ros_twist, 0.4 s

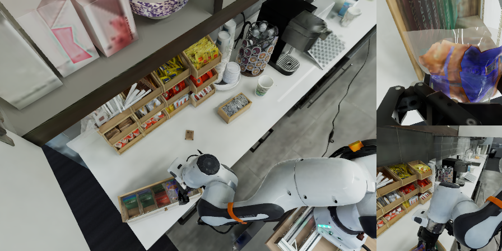R 531 462 114, 16 29 -94, -86 52 1, 81. Camera 390 517 1037, 33 -29 -90, -65 -76 0

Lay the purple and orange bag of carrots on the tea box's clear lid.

twist: {linear: {x: -0.001, y: 0.001, z: -0.001}, angular: {x: 0.00, y: 0.00, z: 0.00}}
gripper: {position: 0.081}
